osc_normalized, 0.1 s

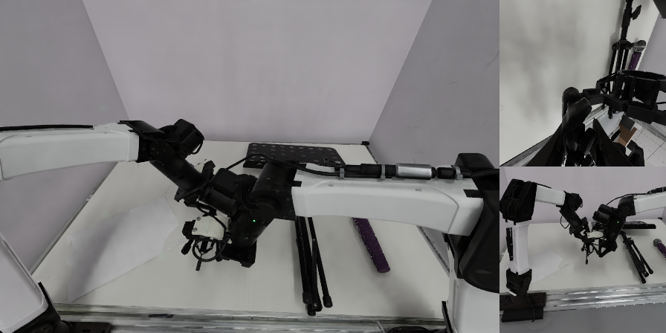R 147 49 127, 4 33 -94, -100 8 -2, 0. L 274 95 145, -3 -57 -82, 1 -82 57, 36. Camera -88 6 591, 75 0 -66, 2 -100 2

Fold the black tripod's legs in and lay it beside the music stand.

[0.003, 0.018, -0.004, 0.000, 0.000, 0.000, 1.00, 0.000, 0.000, 0.000, 0.000, 0.000, 0.000, 1.00]
